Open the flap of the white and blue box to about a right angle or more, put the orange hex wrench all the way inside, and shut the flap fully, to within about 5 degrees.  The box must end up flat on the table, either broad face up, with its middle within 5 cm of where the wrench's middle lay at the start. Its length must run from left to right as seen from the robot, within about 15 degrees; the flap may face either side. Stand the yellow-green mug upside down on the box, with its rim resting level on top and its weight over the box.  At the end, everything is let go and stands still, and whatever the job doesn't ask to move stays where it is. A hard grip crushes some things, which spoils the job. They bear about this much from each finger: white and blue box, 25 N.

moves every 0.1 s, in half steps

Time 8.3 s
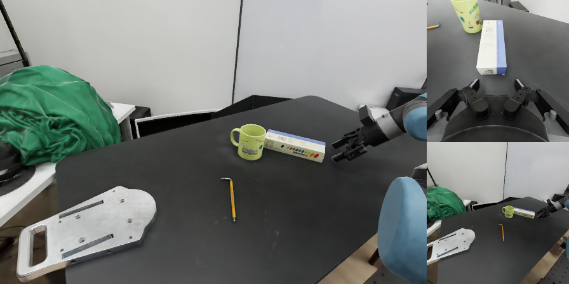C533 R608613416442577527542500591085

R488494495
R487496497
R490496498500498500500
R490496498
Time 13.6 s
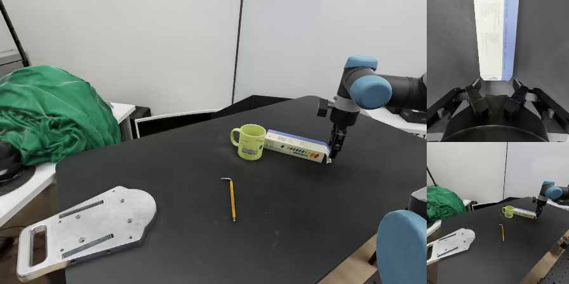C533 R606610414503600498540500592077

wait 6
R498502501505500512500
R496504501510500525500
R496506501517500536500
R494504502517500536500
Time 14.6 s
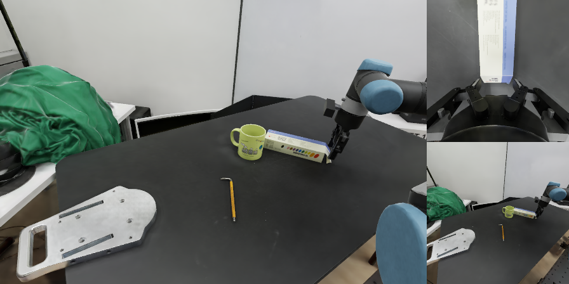C533 R605611414488599505540501592077

R495502504517500536500
R495502504515500534500
R496504501517500536500
R494504499517500536500
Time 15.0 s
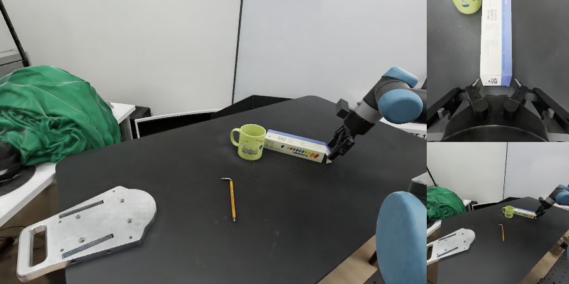C533 R604611415466593514540500592077

R494504499517500536500
R493506501514500535500
R494506502514500535500
R494506499514500535500
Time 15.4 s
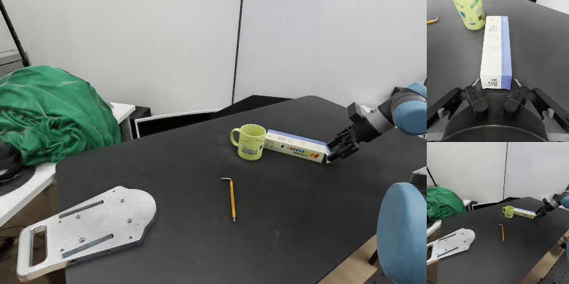C533 R603612415447581523540500592077

R497504500511500522492
R497502497503500510492
R499502498500500500492
hold
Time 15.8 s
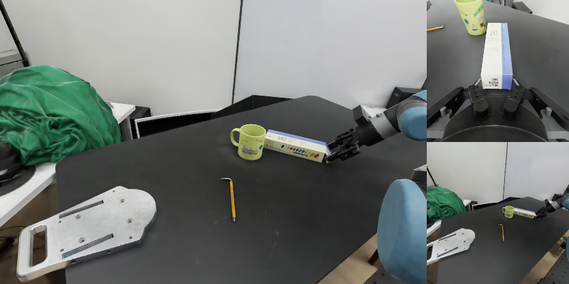C533 R603612415441577525540500592069

hold
hold
hold
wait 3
R503498497493500485500
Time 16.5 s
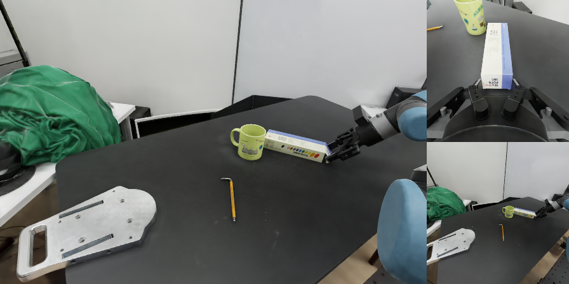C533 R603613415442577525540500592069

R505496496487500469500
R507492496483500457500
R509492498483500457500
R510490499483500457500
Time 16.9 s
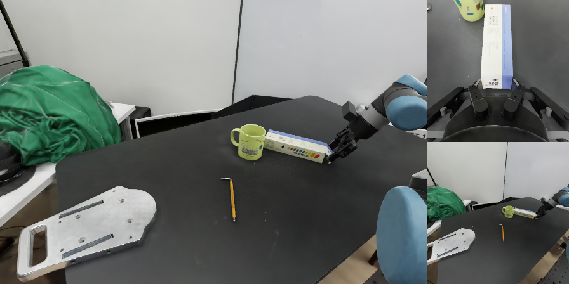C533 R604612414462591516540501592069

R510488499483500457500
R508486501483500457500
R508486501483500457500
R507484502483500457500
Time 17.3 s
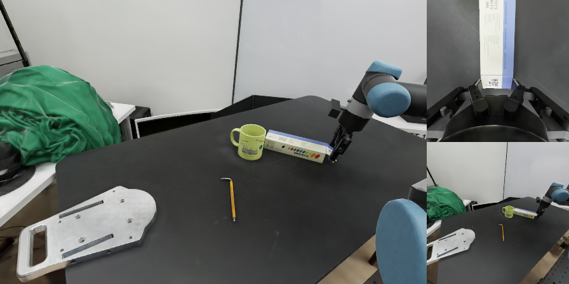C533 R606611413488599505540501592069

R507484502483500457500
R505482503483500457500
R505484503483500457500
R505484503483500457500
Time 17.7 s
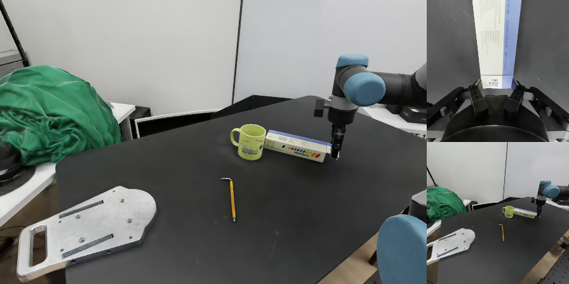C533 R607608413515599493540501592069

R503486503483500457500
R501486504483500457500
R500488503483500457500
R500488503483500457500
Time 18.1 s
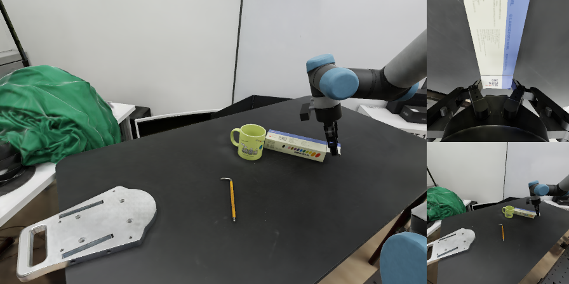C533 R607606413540590482540500592069

R500488503481500459500
R498488504480500457500
R497488505481500459500
R495488507483498457500
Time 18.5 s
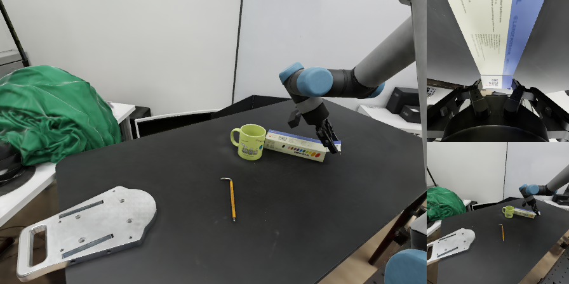C533 R607604413562573472540501592069

R495488507483500457500
R494490505483500457500
R494492505483500457500
R495494504488498473516
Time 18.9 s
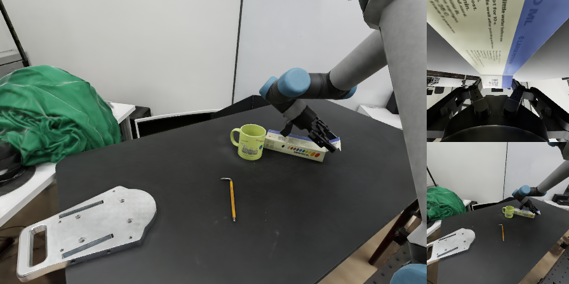C533 R606602413579551465540500592069

R498498504495500488516
R498500501500500500516
hold
hold
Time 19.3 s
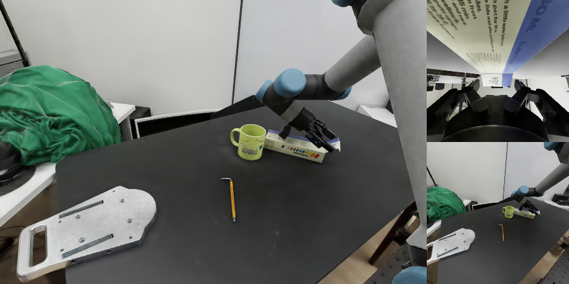C533 R606602413580548465540500592085

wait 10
R483478496510504502500
R439424480531514506500
R386360454556526511500
R353322427571534516500
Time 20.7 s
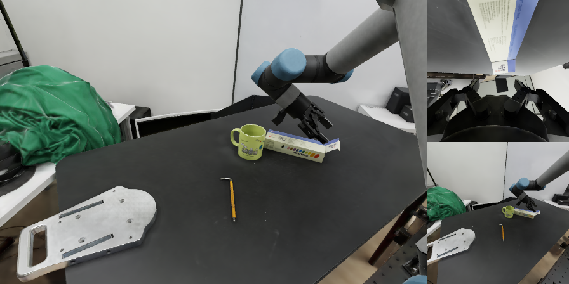C533 R593587409575559469549483585085

R360332413568532519500
R401382429547524516500
R452442462522512508500
R488482489507504502500
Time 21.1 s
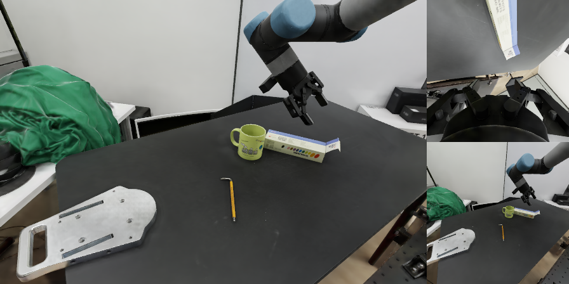C533 R577569398565572476562467571085

R499496498
hold
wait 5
R495504497
R482518491507504502500
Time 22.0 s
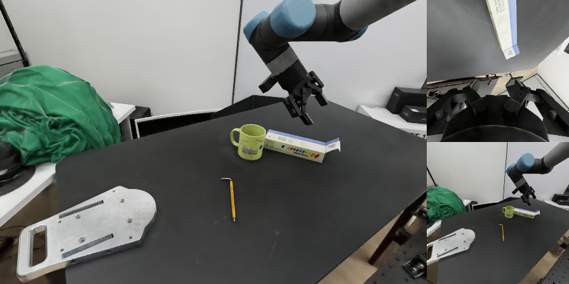C533 R577569398565572477562466571085

R461536481516510507500
R440558469524516514500
R421570459530520517500
R407582447535524520500
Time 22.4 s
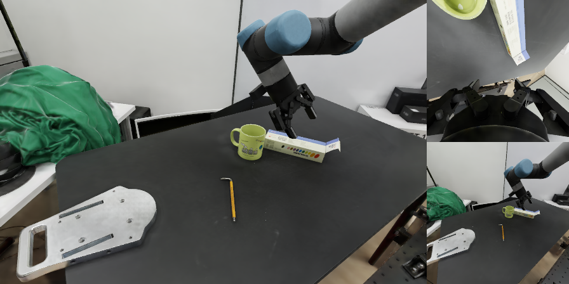C533 R566579392557580482571462559085

R396586438538528523500
R390586428537532529500
R387582420535534533500
R386576413535534536500
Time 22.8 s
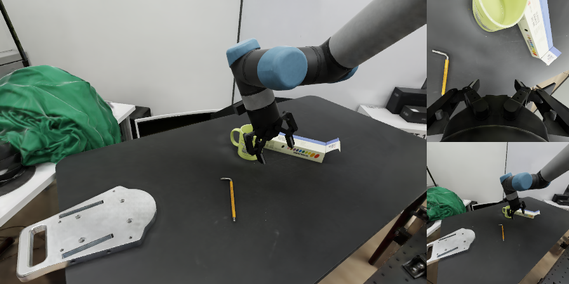C533 R546594379539592493587465534085

R389568408531532537500
R397558404526532538500
R405546402521530537500
R416536406515526534500
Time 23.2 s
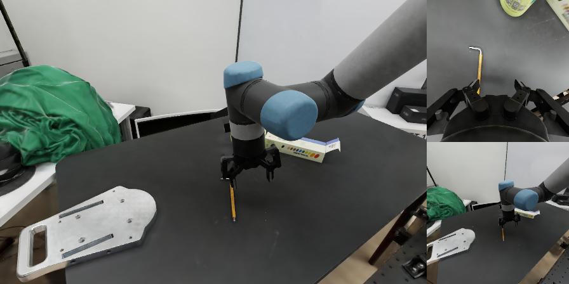C533 R528604362517599503598483511085

R431524414510522531500
R445516428507518528500
R461510444505514522500
R475506464503508513500
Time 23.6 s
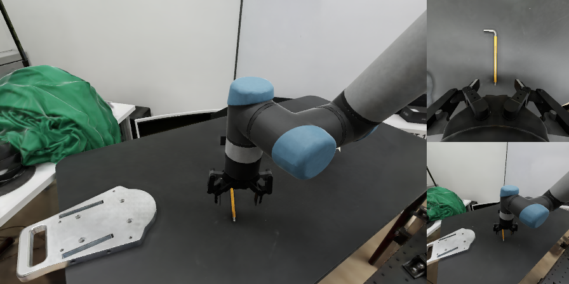C533 R519607349501600506600499500085

R489502483
R496500495
hold
hold
hold
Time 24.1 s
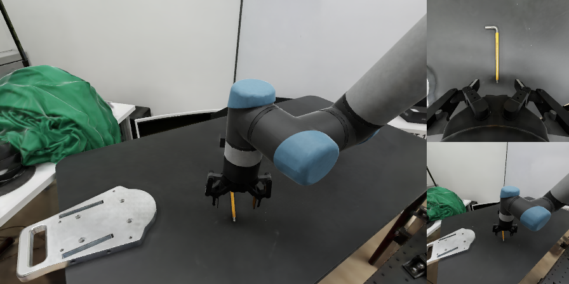C533 R518608348500600507600500499085

R500504503500500500485
R500510503500500500485
R500510503500500500485
R500510503500500500483
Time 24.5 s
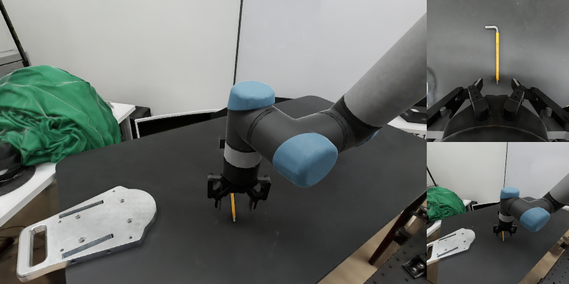C533 R517608348500600507600500499070

R500510503500500500484
R500514503500500500484
R503514503500500500482
R501512502499500498484
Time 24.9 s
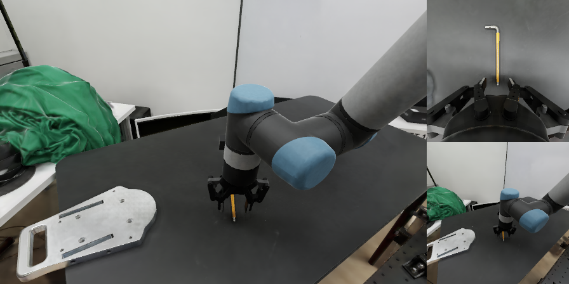C533 R517610349500600507600500499046

R501512502499500498485
R501512502
R503510500
R503508500500500500485
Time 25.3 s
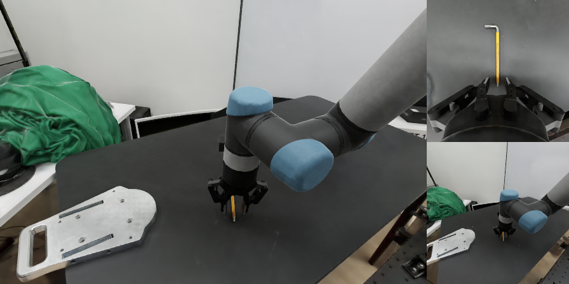C533 R517611349500600507600500499037

R503508500500500500485
R501510502499500498485
R503510500
R503508500
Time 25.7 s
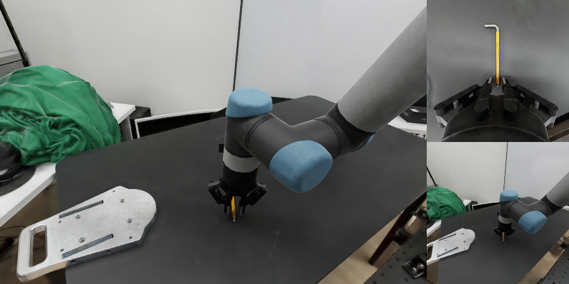C533 R517612349500600507600500499022

R503508500
R500508500
R501510502
R501508502
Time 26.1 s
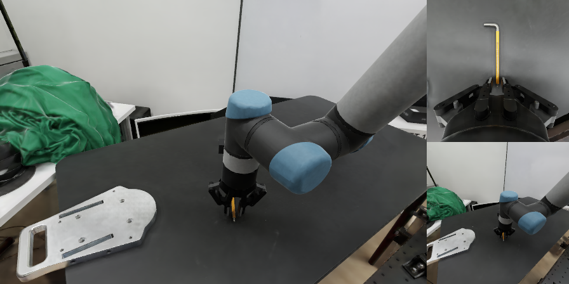C533 R517613349500600507600500499022

R501508502
R500508500
R500510500
R500508500
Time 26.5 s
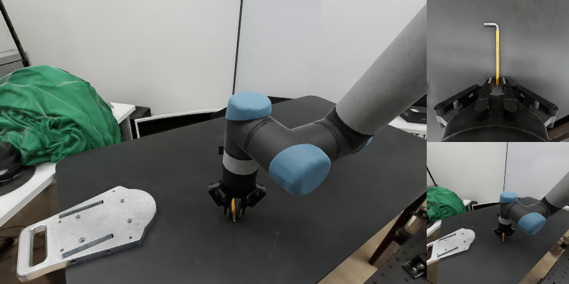C533 R517614349500600507600500499022

R503506500500500500478
R503504500500500500478
R502504499500500500479
R500504500500500500493
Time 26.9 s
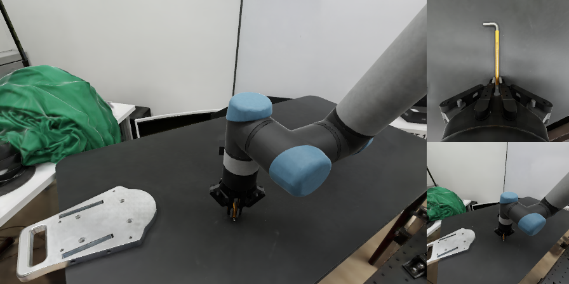C533 R517614349500600507600500499007

R500504500500500500493
R500502500499500498493
hold
hold
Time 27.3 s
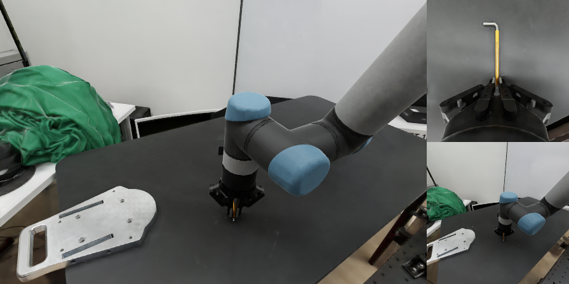C533 R517614349500600507600500499007

hold
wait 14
R507500502500498500493
R517494512500494500493
R537486526497488500493
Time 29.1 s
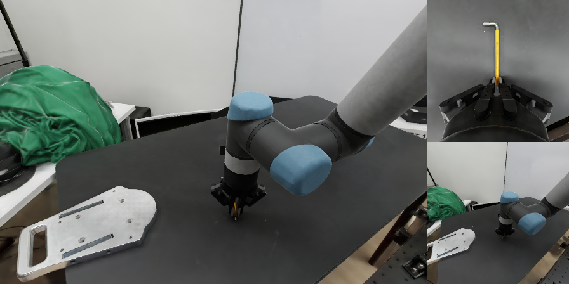C533 R519613351500600507600500502007

R555474540497484500493
R572466549497480500493
R584458555499476498493
R597454554497472497493
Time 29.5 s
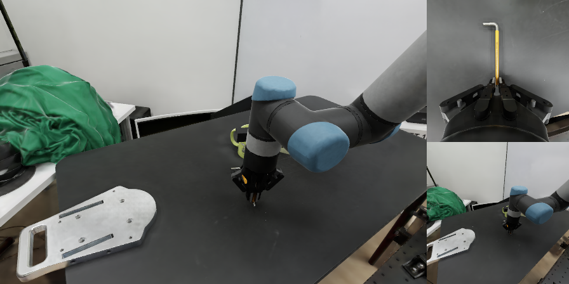C533 R532608359500600505599499515007

R604450554499470498493
R609450547499470498493
R611452540498470501493
R608454533498470501493
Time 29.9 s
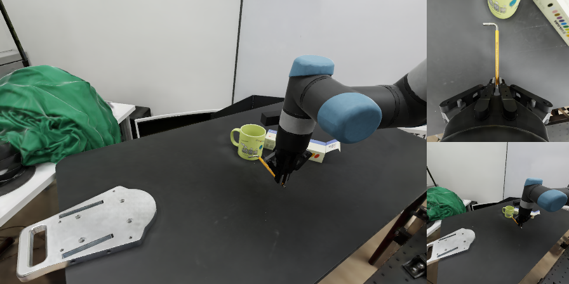C533 R551600367500600503594499533007

R601458525498472501493
R589462517500476500493
R576468510500480500493
R558474507500484500493
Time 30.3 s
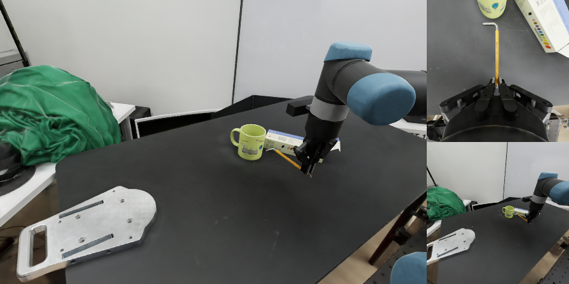C533 R567594370499600502588500547007

R535482505500490500493
R515490503
R504494502
R501496502
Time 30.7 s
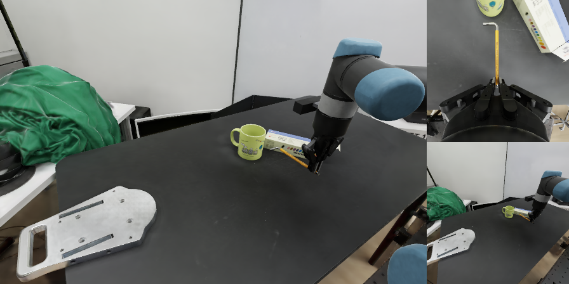C533 R570593370499600502587500549007

R501496502
R501496502
R501496502
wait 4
R503500503
R513498513500496500493
R529498525500490500493
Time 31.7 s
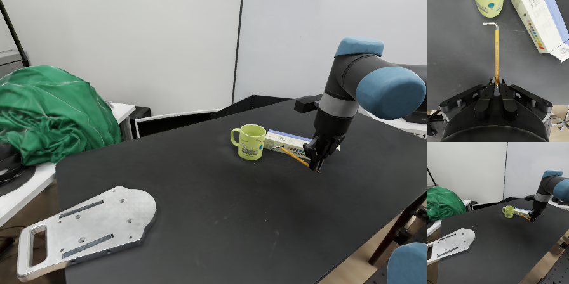C533 R571592371499600502586499551007

R549496540500484500493
R565496550498480501493
R580496558500476503493
R594496563500474503493
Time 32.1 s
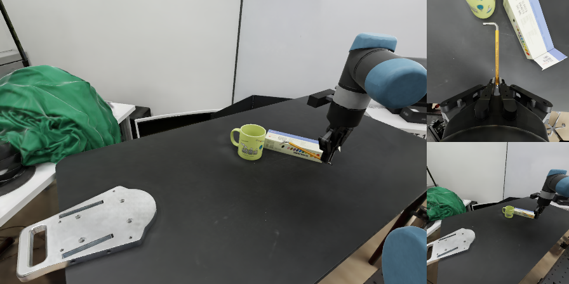C533 R583591380498600502579500561007

R608496564500472503493
R619496562498470501493
R628496557500468503493
R633496550501468502493
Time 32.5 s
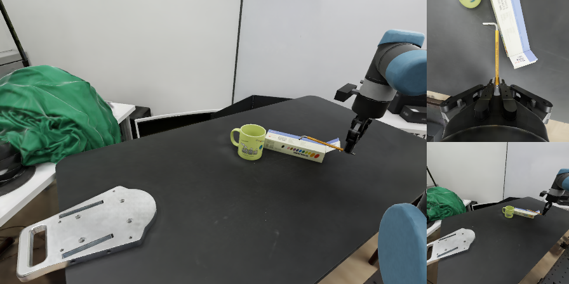C533 R605590391496600502566501575007

R637498542501468502493
R633500535501470502493
R630500527501472502493
R620500519503474503493
